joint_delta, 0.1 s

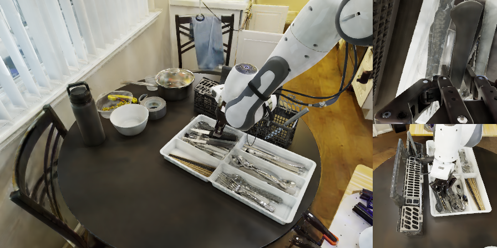R joints -18 36 7 -122 -7 174 -31, 622 -112 37, 27 -2 -96, -41 90 -14, 26. Camera 201 548 742, 51 -57 -64, -76 -65 -1

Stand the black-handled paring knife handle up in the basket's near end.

R503495498496502500505474
